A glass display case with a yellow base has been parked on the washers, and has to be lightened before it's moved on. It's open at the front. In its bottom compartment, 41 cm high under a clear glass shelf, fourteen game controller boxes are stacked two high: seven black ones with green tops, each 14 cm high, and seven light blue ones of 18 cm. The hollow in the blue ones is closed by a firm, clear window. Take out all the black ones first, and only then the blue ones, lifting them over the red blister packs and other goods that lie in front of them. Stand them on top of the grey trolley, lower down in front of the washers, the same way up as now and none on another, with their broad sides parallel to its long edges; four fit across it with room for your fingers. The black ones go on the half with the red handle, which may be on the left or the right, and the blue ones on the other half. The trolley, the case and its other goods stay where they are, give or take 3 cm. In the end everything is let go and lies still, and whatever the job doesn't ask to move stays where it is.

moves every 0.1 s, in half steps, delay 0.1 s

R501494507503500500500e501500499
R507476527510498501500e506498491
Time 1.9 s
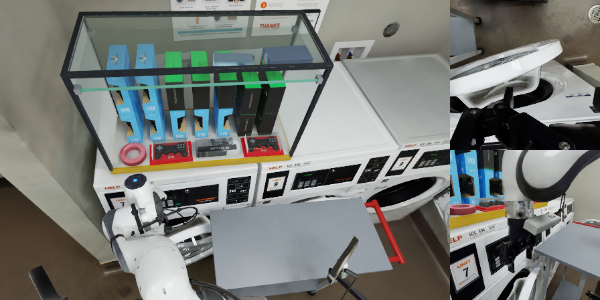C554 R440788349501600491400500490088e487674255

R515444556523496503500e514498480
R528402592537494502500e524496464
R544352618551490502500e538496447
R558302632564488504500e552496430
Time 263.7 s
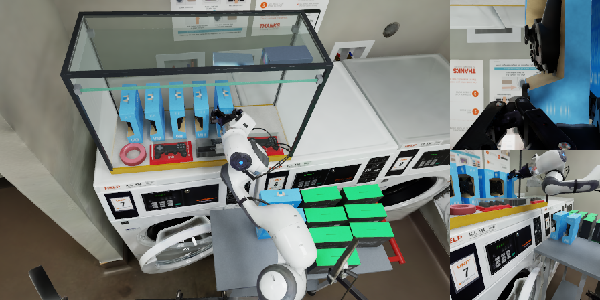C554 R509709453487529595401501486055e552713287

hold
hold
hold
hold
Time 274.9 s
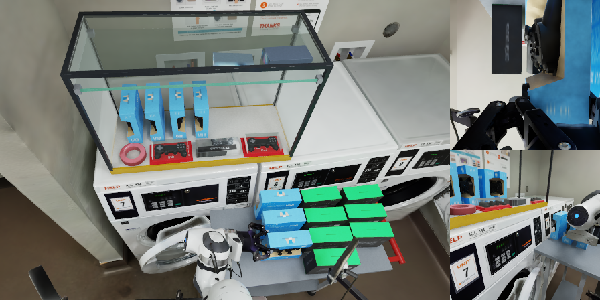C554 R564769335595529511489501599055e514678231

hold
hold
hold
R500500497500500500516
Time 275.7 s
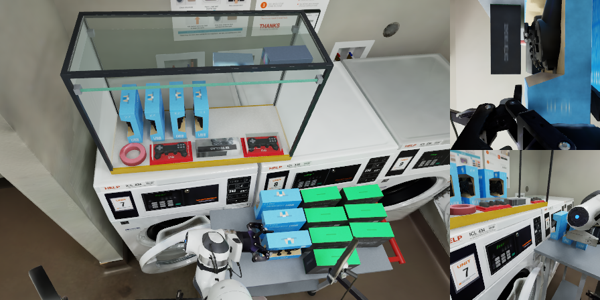C554 R564769335595529511488500599071e514678231

R499502496
R499502496
R499502496
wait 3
R494498497
R490496496
R484494493
R482492490
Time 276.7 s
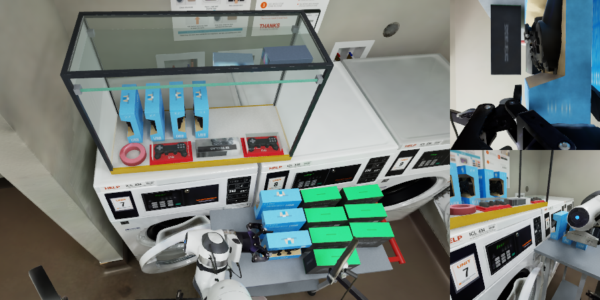C554 R564769335595529512488500599071e513678231

R477492489
R474494486
R472494486500504503500
R469494486500504506500
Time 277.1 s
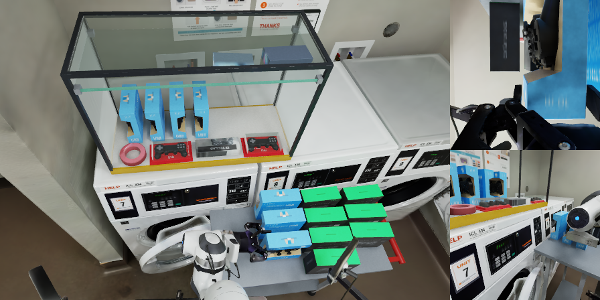C554 R562768335595527513487501599071e513678231

R466494486500504506500
R465492488500504506500
R462492488
R459492488
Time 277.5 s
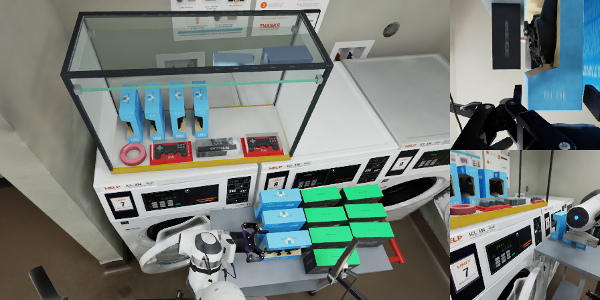C554 R558766334595527512488500599071e513678230

R449488489
R440484489
R425466494499496504500
R412450501497490506500
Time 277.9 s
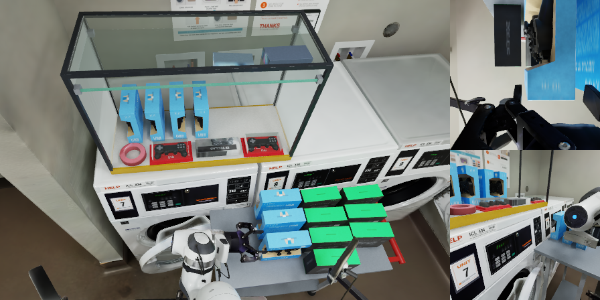C554 R552765333596527512488500599071e513678229

R404426509497482509500
R400410517494476511500
R400394525492468514500
R401384532490464518500
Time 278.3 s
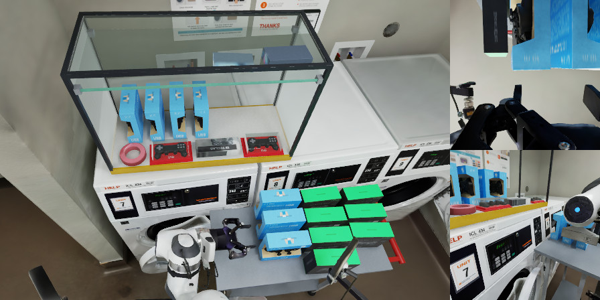C554 R539755337594526522478498598071e516681224

R406382539489458520500
R407382546487456521500
R413388560485450521500
R417394570483448520500
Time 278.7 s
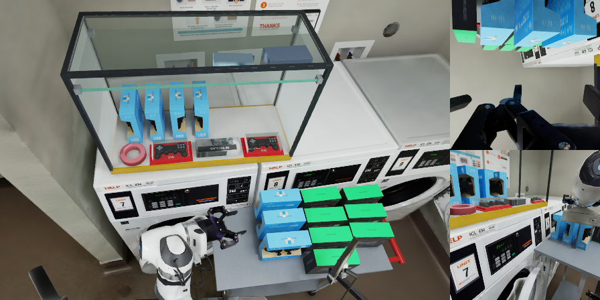C554 R525734344585532542456499590071e526688215

R427402580483446520500
R437410590483444517500
R447420600483442514500
R452422607483442511500
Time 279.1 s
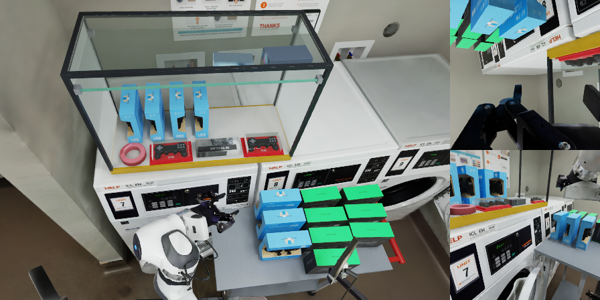C554 R517721354571540558437499578071e532692213

R457432606486446509500
R460440604489450506500
R464452591492456503500
R464460594492458500500
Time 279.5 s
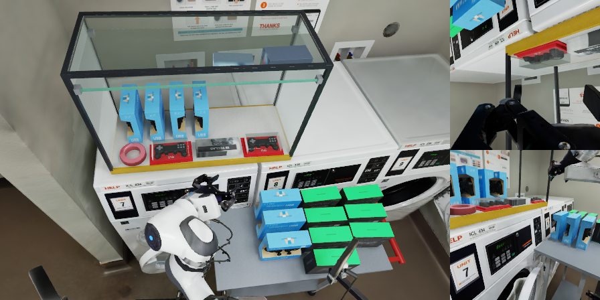C554 R511710369550547573418498558071e539694218

R463462598492458500500
R461466599493460499500
R460468606494460497500
R457470612493462496500
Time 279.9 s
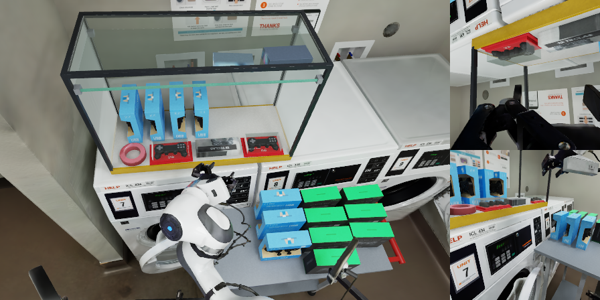C554 R508706378536550579409497542071e543694224

R456470616494462494500
R454470618494464494500
R452472618496464493500
R449472618494464494500
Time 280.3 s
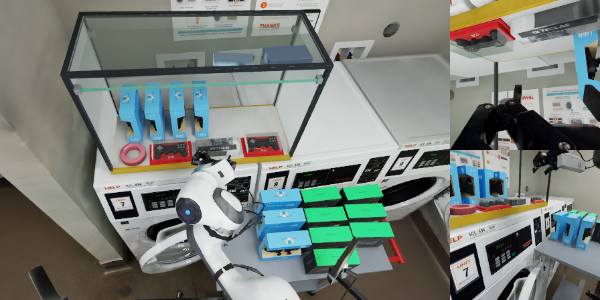C554 R504703392520550584403498525071e546694234

R457478592496472496500
R453476591496474496500
R450474591497474497500
R446472601497470497500
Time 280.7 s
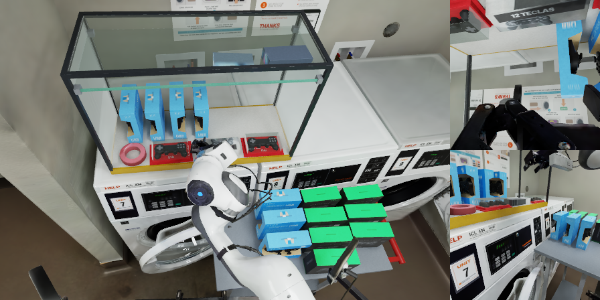C554 R500701404509551586401499511071e547693246

R454474587497476497500
R454476590499478496500
R450476591499480496500
R449478592500480494500
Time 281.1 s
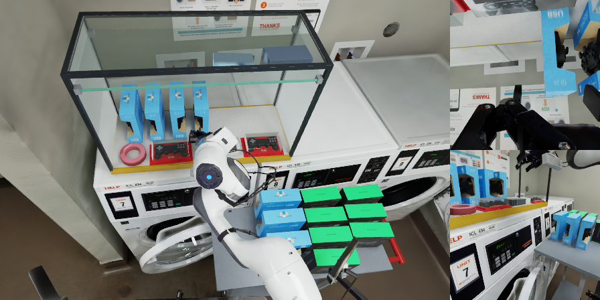C554 R495700415498552586400498499071e546693257

R457478575500484494500
R461480568501488496500
R467482560501490496500
R471484555501492496500
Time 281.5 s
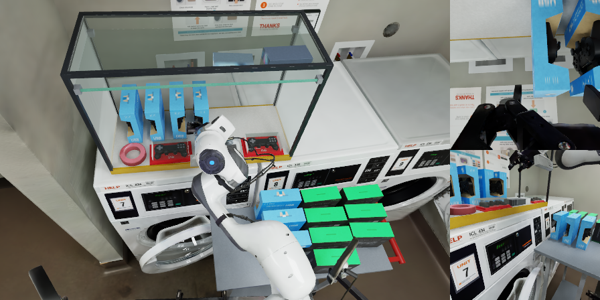C554 R491701425492552585400498492071e545694267

R472484551501492496500
R475480540501494496500
R476480533501494496500
R479480530501496496500
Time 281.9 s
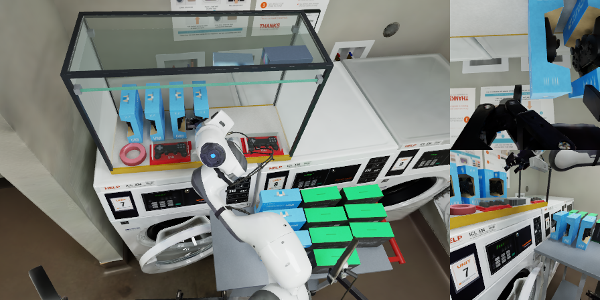C554 R490702431490552585401498490071e544695272

R480482528501496496500
R479484530501496496500
R478484528501496496500
R478482526503496494500
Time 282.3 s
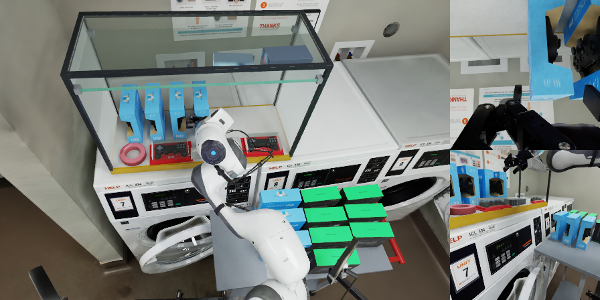C554 R489704433490552585401498489071e543696275

R479478521503496494500
R482474516503496494500
R485472513503498494500
R485472510503498494500
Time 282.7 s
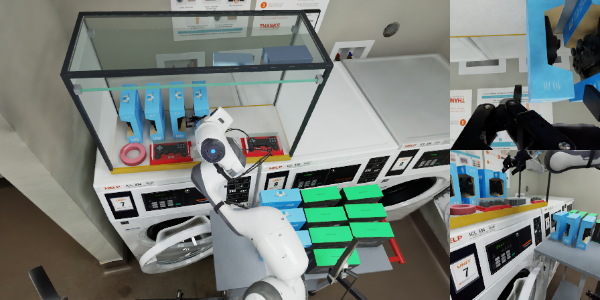C554 R489704435489552584401498488071e543696276

R485472510503498494500
R482474510503498494500
R485478510
R490484507
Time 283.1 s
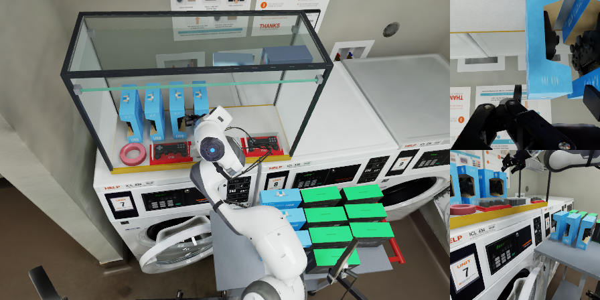C554 R487702436489552585401499488071e541695277

R496492504
hold
R504504499
R504506499
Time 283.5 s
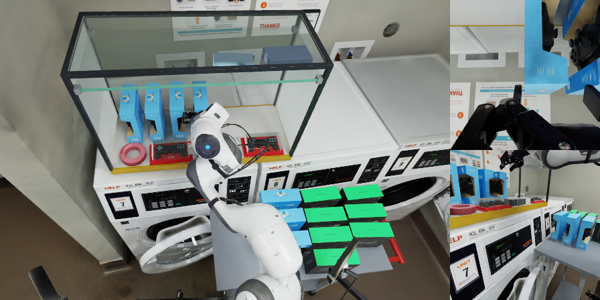C554 R486700437491551585401501488071e538693277

R503506497
R500504497
R499502496
R499502496
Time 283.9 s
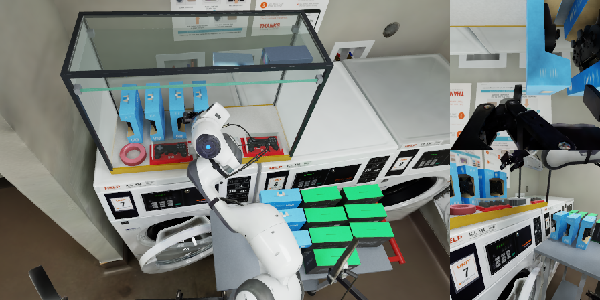C554 R487701437491551585401501489071e538693277

R499502496
R499502496
R497502497
R496502496
R496502496
R496502496
R497502497
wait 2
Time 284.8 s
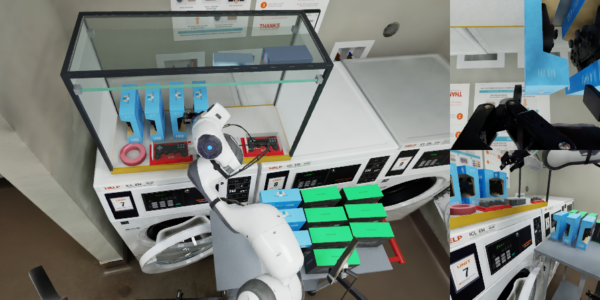C554 R486701436489551585401500487071e539694277

hold
hold
hold
R503508506500500500514
R504518510500500500514
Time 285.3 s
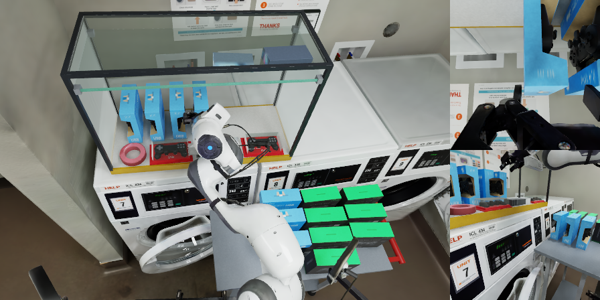C554 R486701436489551585401500487071e540694277

R504520516500500500514
R503520520
R499516524
R493512527
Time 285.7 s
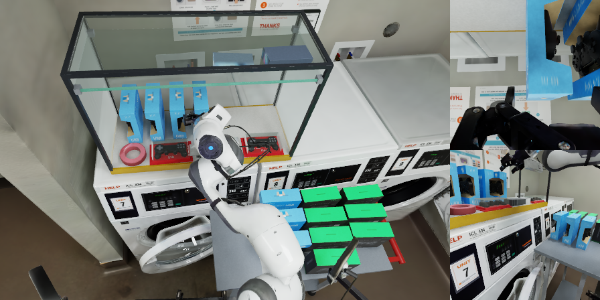C554 R487704437489552584401500488085e540694278

R492508528
R495504531
R497498534
R500496534
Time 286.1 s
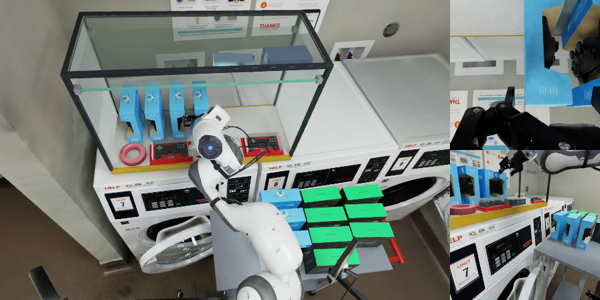C554 R486707438489553584401500487085e539695279

R500496537
R500498540
R499500544
R499500544
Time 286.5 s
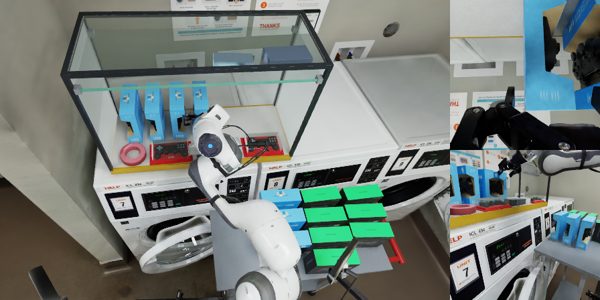C554 R486708441489554584401499487085e539696281

R499496541506502500500
R499494538506502500500
R500492537507502499500
R502490535507502499500
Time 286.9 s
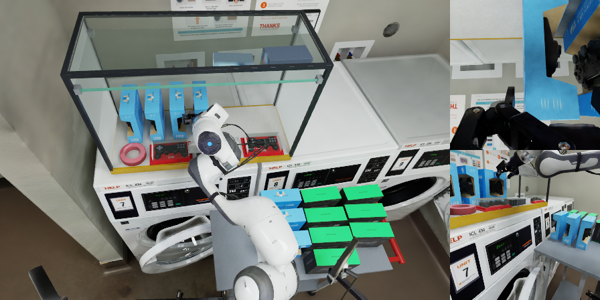C554 R485711444488554583401499487085e538697285

R502490535507502499500
R503490534507502499500
R503486531507502499486
R504484527506502500486
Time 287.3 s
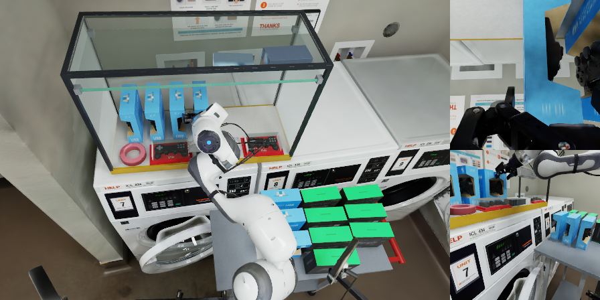C554 R485712446489554583401499487085e537698286

R503480523506502500486
R504480521507502499500
R506482520507502499500
R506482520507502499500
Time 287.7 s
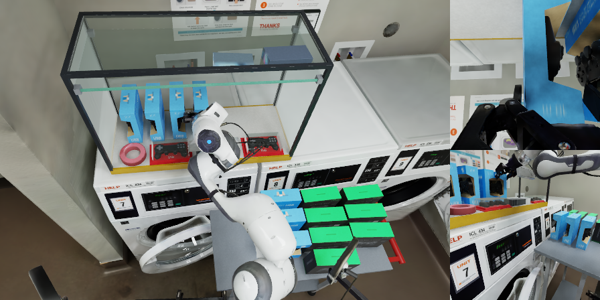C554 R485712447488554583401499487071e537698287

R503484517
R500488514
R499494507
R499496501
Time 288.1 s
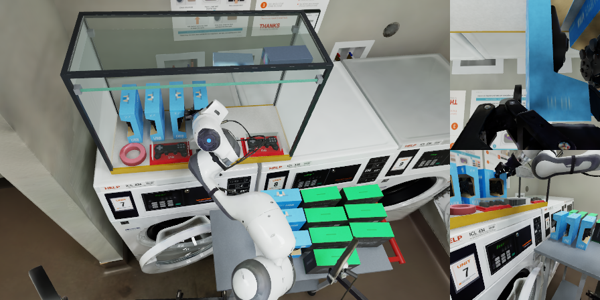C554 R485710449489552585401501487071e537699289

hold
R500498497500502503460
R501500496499502501460
R501500496500502500460
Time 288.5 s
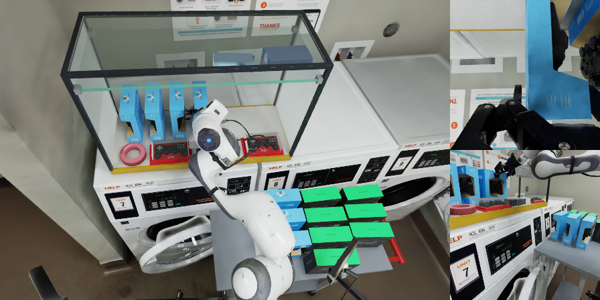C554 R485710450489551585401500487064e537699289

R503500497500500500460
R501500496500500500460
R501500496500500500460
hold
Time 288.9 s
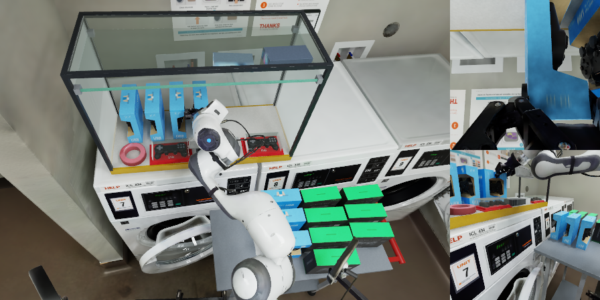C554 R485710450489551585401499487056e537699289

hold
hold
hold
hold
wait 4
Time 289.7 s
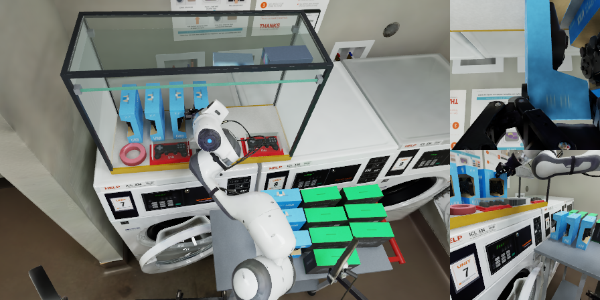C554 R486710449489551585401499487056e537699289

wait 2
R499490501
R499480501
R499462501
R501444501
R504426501
R507416501
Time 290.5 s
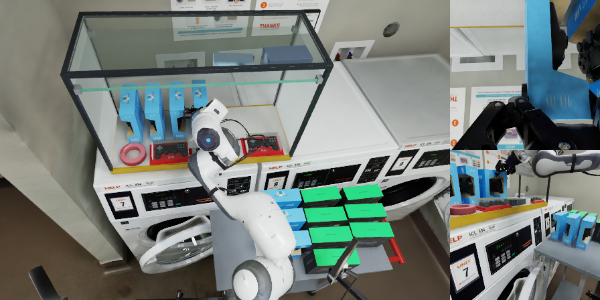C554 R485706448489551585401499488056e537699288

R507426484
R507440470
R508458443
R512474422
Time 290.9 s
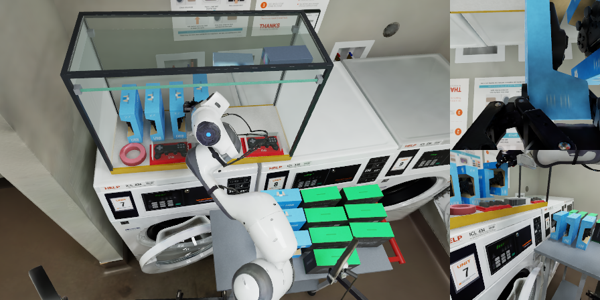C554 R486696446490550586401499489056e537697286

R509490425494498497490e513470429
R509498416494500497490e512468419
R508502412494502497490
R506500405494504497490
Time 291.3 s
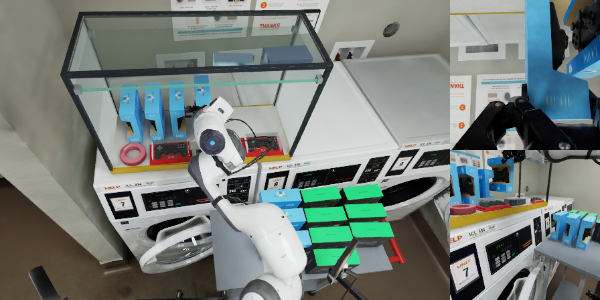C554 R488692435489549586401499488056e541695277

R504504425493506499490
R505504424492510500490
R505504424492514500490
R506500414492516503490
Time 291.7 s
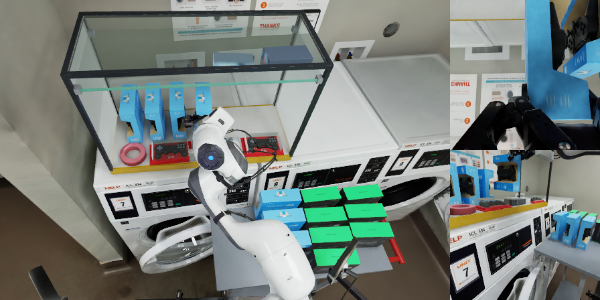C554 R489690422492549587400501490056e544693265

R506502431493512501490
R509500428493518501490
R511498426492524503490
R511494424493528504490
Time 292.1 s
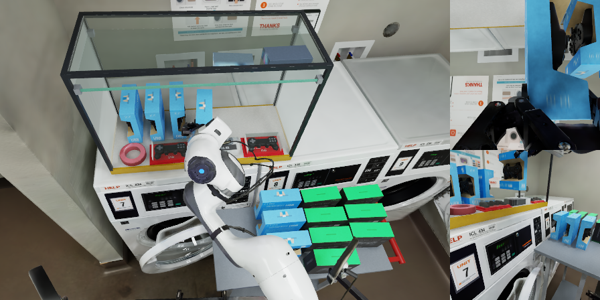C554 R490687409500550586400501500056e543690253

R512490416493536504490
R515488414494542503490
R515496433494534503490
R515500436496538501490
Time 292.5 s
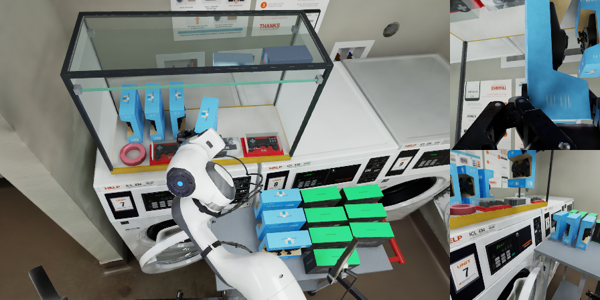C554 R491684398513552585401500515056e540688245

R518506439494544503490
R518518433494552503490
R516524432496556501490
R514544435496558499490
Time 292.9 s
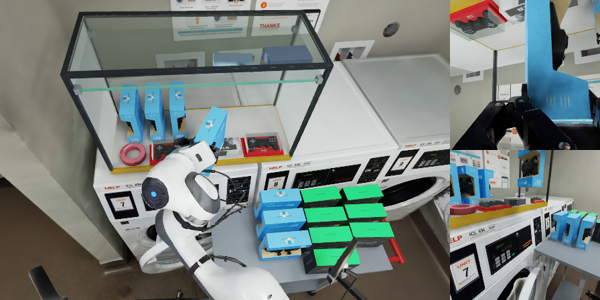C554 R493683386530553580407499536056e537686239

R514560440496560499490
R514578449496558499490
R514588457496554499490
R511576472494542500490
